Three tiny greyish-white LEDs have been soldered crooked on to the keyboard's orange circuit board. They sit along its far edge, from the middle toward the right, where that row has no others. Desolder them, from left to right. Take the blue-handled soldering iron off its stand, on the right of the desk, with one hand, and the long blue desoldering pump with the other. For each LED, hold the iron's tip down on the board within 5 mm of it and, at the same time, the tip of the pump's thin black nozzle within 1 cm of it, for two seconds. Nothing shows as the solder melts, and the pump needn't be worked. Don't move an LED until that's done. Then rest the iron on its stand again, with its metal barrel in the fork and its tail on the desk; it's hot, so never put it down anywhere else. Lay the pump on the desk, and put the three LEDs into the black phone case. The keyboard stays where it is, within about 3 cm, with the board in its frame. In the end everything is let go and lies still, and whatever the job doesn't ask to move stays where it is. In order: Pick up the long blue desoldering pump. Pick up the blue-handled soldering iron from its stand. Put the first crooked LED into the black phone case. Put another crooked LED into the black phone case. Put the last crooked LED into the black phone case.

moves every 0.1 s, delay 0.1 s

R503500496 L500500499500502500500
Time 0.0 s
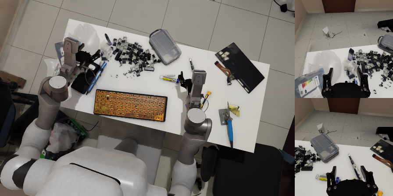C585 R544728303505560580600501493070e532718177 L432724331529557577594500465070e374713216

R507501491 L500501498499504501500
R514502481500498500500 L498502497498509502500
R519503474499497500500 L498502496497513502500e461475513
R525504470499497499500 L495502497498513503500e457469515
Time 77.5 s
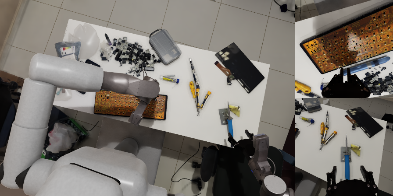C585 R596730237487574566598500518069e572627142 L497746280499600506411496545010e426640283

L508503498500502500500
L507503499500503500500
L505502499
L503503499
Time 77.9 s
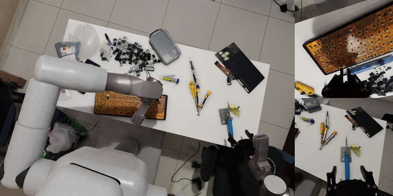C585 R596730237487574566598500518069e572627142 L501747279499600505412497547010e428643282

L504504500
L502503500e501509500
L500502500e499507501
hold
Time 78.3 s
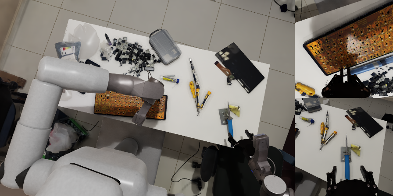C585 R596730237487574566598500518069e572627142 L502748279499600505412497548010e429645282

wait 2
L500502501
L500504501
L499506501
L499507500
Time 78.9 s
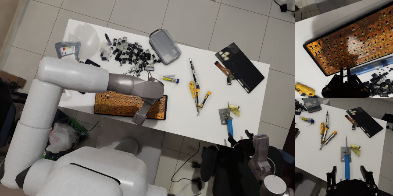C585 R596730237487574566598500518069e572627142 L502749279500600505412497548010e429646282

L499506500
L499506500
L499505501e498509501
L500504500e498510501
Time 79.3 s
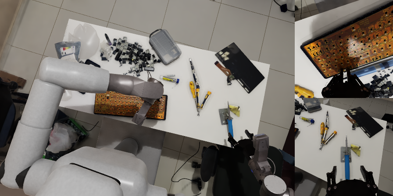C585 R596730237487574566598500518069e572627142 L502751279499600505412497548010e429647282

L500503499
L499504499
L499504499500500500495
L499503499500500500495
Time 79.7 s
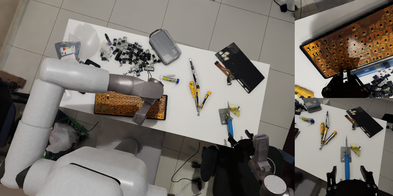C585 R596730237487574566598500518069e572627142 L502752280500600506412497548009e428649282

L498503499
L499502499
L499502500
L499502500
L499500499
L499499499
L499493499
L499487499
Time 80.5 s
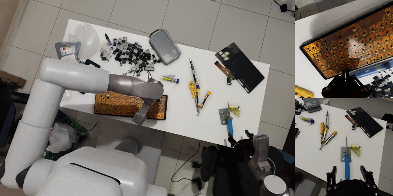C585 R596730237487574566598500518069e572627142 L502752279499600505412497548002e428649282

L501484501
L502485501
L501491501
L501495501
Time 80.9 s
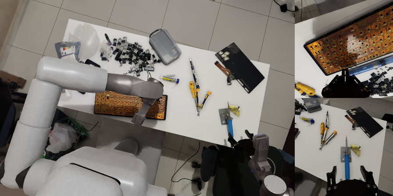C585 R596730237487574566598500518069e572627142 L501747279499600505412497548002e427647283

L501498501
L501498501
L501498500
L501498500
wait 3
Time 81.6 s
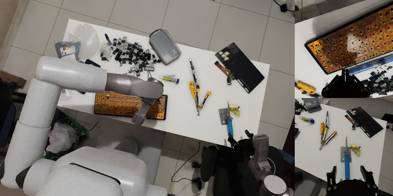C585 R596730237487574566598500518069e572627142 L502747279499600505412497548002e427646283

hold
L495500499500499500500
L491500499499498500500
L480499498499495500500
L472499497500493500500
L466500498500492501500
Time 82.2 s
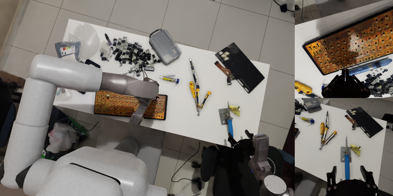C585 R596730237487574566598500518069e572627142 L496746278500600505410498543002e422645284

L463501500499491500500e472487504
L471501501499493500500e478486502
L470500505500492501500
L467501506500490500500
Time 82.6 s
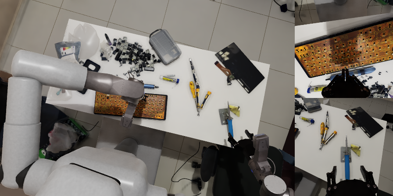C585 R596730237487574566598500518069e572627142 L484746278499600504405498532002e412641285

L469501506500491500500
L469501506500491500500
L466501508500490500500e471489497
L467502509500490500500e474489496
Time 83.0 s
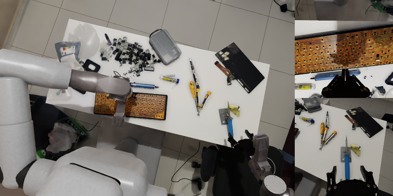C585 R596730237487574566598500518069e572627142 L471746280499600503402498519002e400640285

L467501509500490500500
L465501509499489500500
L468501508499490500500
L468501508499490500500
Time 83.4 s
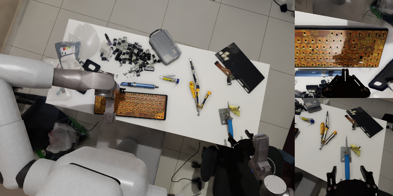C585 R596730237487574566598500518069e572627142 L458746284499600502400499505002e388637283

L466502508500490500500
L468502508500490500500
L468501508499490500500
L466501509500489499500
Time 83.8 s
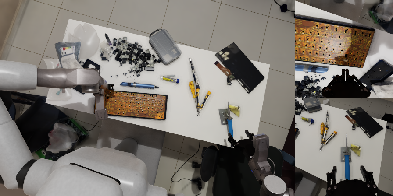C585 R596730237487574566598500518069e572627142 L445747286499600501400499491002e376637278

L468501508500490499500e466509483
L467501507499490500500e467511481
L467502507499489500500
L470502507500491500500
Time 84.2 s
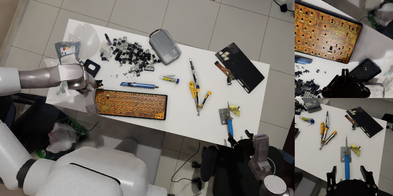C585 R596730237487574566598500518069e572627142 L433747290499600500402499478002e364638272

L474504506500493500500
L477506505499494500500
L480506505499494500500e484511486
L484504505500496500500e486511488
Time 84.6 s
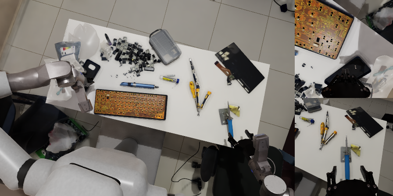C585 R596730237487574566598500518069e572627142 L422748292499600499406499466002e356640265

L489506502
L491507501500498500500
L492507501
L492506501
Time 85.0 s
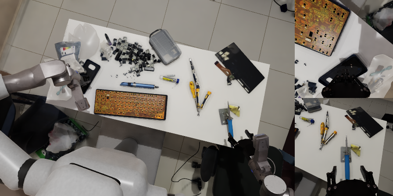C585 R596730237487574566598500518069e572627142 L418750293500600500407500463002e353643262

L493506501
L494507500
L494507500
L495505499e496506497
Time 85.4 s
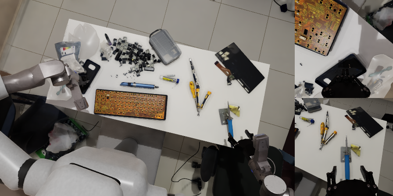C585 R596730237487574566598500518069e572627142 L416752294500600500407500463002e352644262

L497503499e497506497
hold
hold
hold
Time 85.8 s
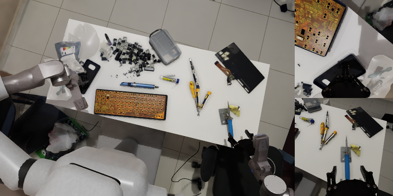C585 R596730237487574566598500518069e572627142 L415753294500600499407500463002e351645261

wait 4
L500501500
L500502500
L500504500
L500505500
L500505500
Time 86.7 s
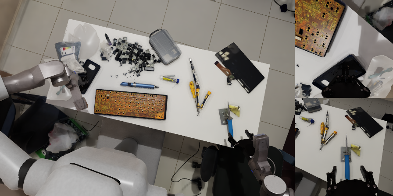C585 R596730237487574566598500518069e572627142 L415754294500600500407500463002e351645261

L500504500
L500502500500499500511
L500501499500499500511
L501501499500500500507
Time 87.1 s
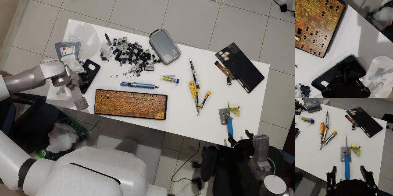C585 R596730237487574566598500518069e572627142 L415755294500600500407500463005e352646262

hold
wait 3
L500497500
L500495500
L501488500
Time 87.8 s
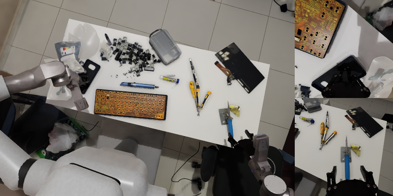C585 R596730237487574566598500518069e572627142 L415755293500600499407499463012e352645261

L501482501
L505477502501500499540
L508474502501500499540
L511472501501500499540
